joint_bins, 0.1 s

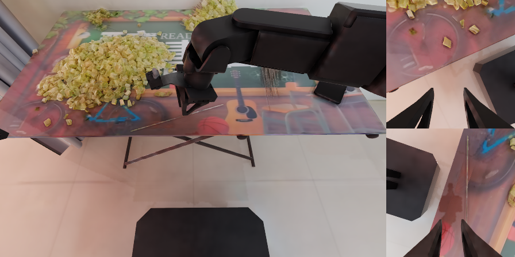R joints -72 18 86 -91 -72 36 68, 481 48 90, -11 33 -94, 95 32 1, 25. L joints -30 -69 27 98 71 -25 -67, 419 496 87, 34 -16 -93, -41 -91 0, 40. Torso joints 120. Base. Camera 220 25 441, 50 0 -87, -1 -100 -1

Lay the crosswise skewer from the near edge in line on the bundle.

128 128 128 128 128 128 128 64 128 128 128 128 128 128 128 101 128 132 127 128
